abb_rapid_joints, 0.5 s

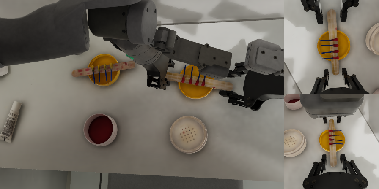R joints -6 59 -17 -94 26 -3 59, 331 -197 31, 17 83 -53, 98 -19 1, 32. L joints -80 4 99 -83 -27 65 -53, 355 -80 31, -1 -7 -100, -98 20 -1, 31. Camera 154 -199 715, 22 23 -95, 4 -97 -23
T_ROB_R: MoveAbsJ [-6.4,58.6,-16.8,-94.3,25.5,-3.3,59.4], vmax, fine, tool0;
T_ROB_R: g_MoveTo 31.6;
T_ROB_L: MoveAbsJ [-79.6,3.7,99.3,-82.5,-26.6,64.8,-53.3], vmax, fine, tool0;
T_ROB_L: g_MoveTo 31.1;

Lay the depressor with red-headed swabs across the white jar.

T_ROB_R: MoveAbsJ [-4.8,57.7,-19.2,-92.9,24.6,-4.1,58.7], vmax, fine, tool0;
T_ROB_R: g_MoveTo 30.8;
T_ROB_L: MoveAbsJ [-79.6,3.1,101.9,-81.3,-31.2,63.2,-48.9], vmax, fine, tool0;
T_ROB_L: g_MoveTo 30.7;
